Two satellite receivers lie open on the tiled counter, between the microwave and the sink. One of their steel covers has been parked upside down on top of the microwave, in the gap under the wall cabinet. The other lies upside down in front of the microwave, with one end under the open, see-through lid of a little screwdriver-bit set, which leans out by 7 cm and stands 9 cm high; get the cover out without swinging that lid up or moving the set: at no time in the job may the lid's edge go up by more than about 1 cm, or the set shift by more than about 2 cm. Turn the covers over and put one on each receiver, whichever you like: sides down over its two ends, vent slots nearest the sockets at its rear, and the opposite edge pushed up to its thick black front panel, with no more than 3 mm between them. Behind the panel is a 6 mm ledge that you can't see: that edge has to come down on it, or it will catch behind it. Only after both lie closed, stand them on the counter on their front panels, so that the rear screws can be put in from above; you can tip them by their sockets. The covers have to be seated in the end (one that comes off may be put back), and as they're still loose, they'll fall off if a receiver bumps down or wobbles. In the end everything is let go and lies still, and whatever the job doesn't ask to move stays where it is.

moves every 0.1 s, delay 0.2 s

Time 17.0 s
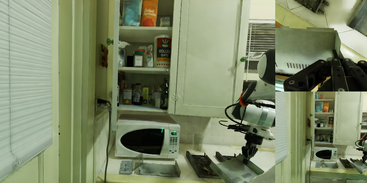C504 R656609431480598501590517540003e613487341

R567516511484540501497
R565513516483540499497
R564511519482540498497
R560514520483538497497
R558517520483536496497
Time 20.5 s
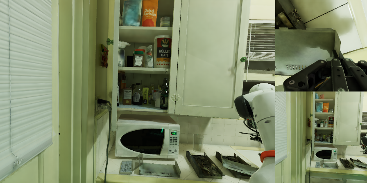C504 R700628441478596485585511449003e628516382

R500500499500500500531
R500501499500500500522
R500502499500500500513
R501503500
R501502500
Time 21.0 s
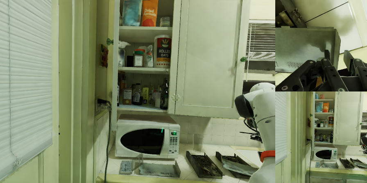C504 R700627441478596485585512449036e628516382

R501502501
R501501501
R501501501
R501501501
R501501501
R501501501
R501501501
R501501501
R501501501
R501501501
R501501501
R501501501
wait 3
R502495501
R503489502
R502478504508498497500
R500467505516497494500
R489471502527493490500
R474479497534491487500e465437440
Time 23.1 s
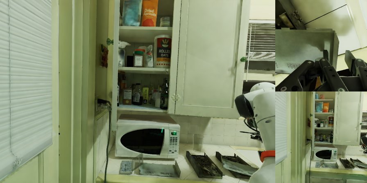C504 R703625443482598490586511451036e626512379

R457487491535483487506e466439434
R446493485532476486506
R441493483527469485514
R442491485524465484509
R444487488520463484517
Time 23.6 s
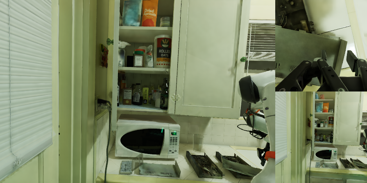C504 R696621446500596528597507476044e619498364

R448485491518462483509
R452483493517461482516
R454482494517460481509
R456482495516459480516
R456482495517459480509
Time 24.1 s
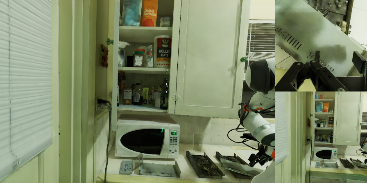C504 R679618445501588548598489518066e615491352

R459483496518459479517
R461484496520460478509
R467488496522464480507
R476490497519473485500
R480492496521474484500
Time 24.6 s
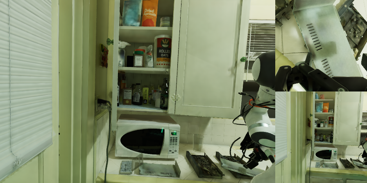C504 R664614444494576564568456558088e613487343

R488496495526476481500
R493499494531477479500
R506505490534483477500
R518512487535489476500
R527517487531496479500
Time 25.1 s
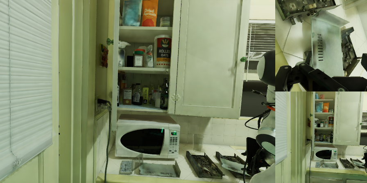C504 R657614443487559579539429559088e614487341

R531520488526501482500
R527518493518503487500
R521515497512503490500
R514509501507502494500
R511502503505502496500
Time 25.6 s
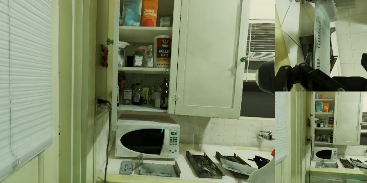C504 R664619438493532595518407532088e621491350

R510498504503501498500
R510496504503501498500
R510496503503501498500
R509497502502501498500
R508499501
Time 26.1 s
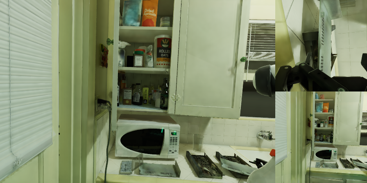C504 R665621438494528596516406529088e623493354

R505501501
R501501502
R499502502
R498501502
R498500501
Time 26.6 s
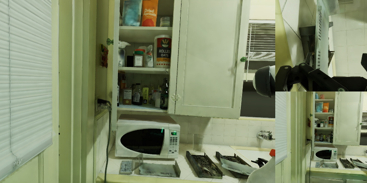C504 R668620438496527596514405527088e624494355

hold
hold
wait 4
R497502509500501501500
R495504516
R493505518
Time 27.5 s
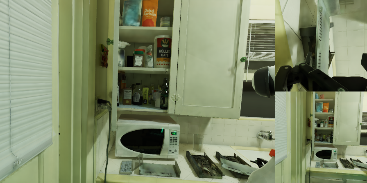C504 R667621439496527596514405527088e623494356

R492508520500500501500
R494509519
R496510517
R497509515
R498508513
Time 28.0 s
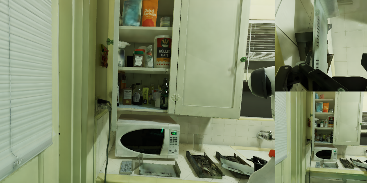C504 R665621445497525597515405526088e622495359

R499508512
R499508512
R499508513
R498507510
R498506508
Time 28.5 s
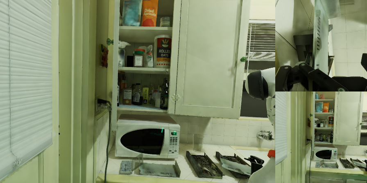C504 R665622448497525597514404525088e622497361

R498505505
R499505503
R499504503
R499504503
R499504503
R500503502
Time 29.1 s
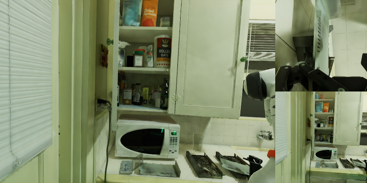C504 R665623449496525597514404526088e622497363

R501502500
R502501499
R503500499
R502499499
hold
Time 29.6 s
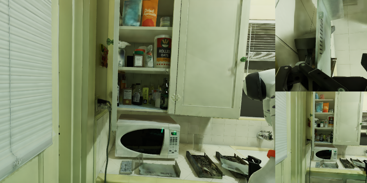C504 R664624450496527596515405527088e622498363

hold
hold
R499499500500500500460
R499499500500500500460
R499499499500501500460
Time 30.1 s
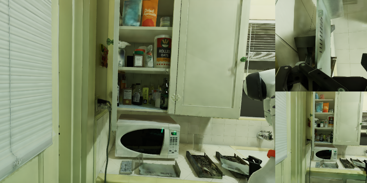C504 R665624450497526596516405527085e622498363

R499499499500501500460
R499498500500501500460
R500498500501500500460
R500498500501500500460
R500498500501500500462
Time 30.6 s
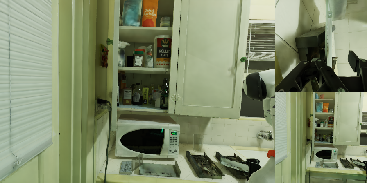C504 R665624450497527596516405527038e622498363

R500498500501500500472
R500498499501500500481
R499498499501500500491
hold
hold
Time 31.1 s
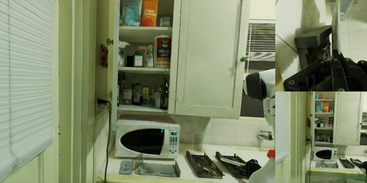C504 R665624450497527596516405527003e622498363

hold
hold
hold
hold
hold
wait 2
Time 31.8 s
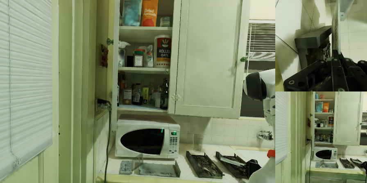C504 R664624450497526596516405526003e622497363

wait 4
R501492500
R500486500
R494468504499499504497
R487453508497498508497
R473443521494496518497
R461436533492494526497
R457439540489496532497
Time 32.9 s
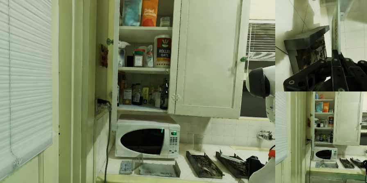C504 R664617451496526596520406526003e620494358

R460444545486499535497
R471453542484504536497
R482460538483508535497
R495469531482509535497
R504475525481509535497
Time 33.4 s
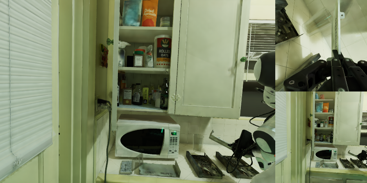C504 R650594466482533593559428537003e613487343

R513481520480507536497
R519485517479505536497
R526488514477503535497
R530492513476501535497
R533499513475500535497
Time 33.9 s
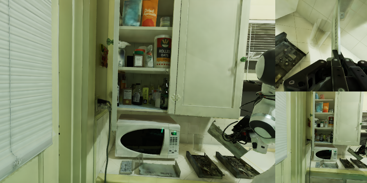C504 R652585470471543586585471544003e613487342

R534504513474500534497
R535512514472501533497
R535517515471501532497
R535524516470502531497
R535530516470503531497
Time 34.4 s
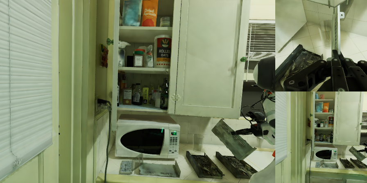C504 R662581470451547574587522544003e619491351

R536540516469505530497
R536547516469507530497
R535553515470508528497
R533555515471508526497
R527552515475507522497
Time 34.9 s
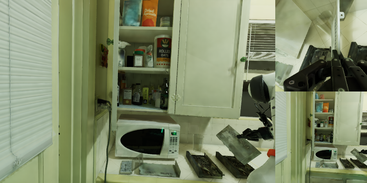C504 R674590472438546564572565523003e629503366

R523548515479506519497
R515538515485504514497
R509529515490502510497
R505518514494501506497
R502510513497500504497
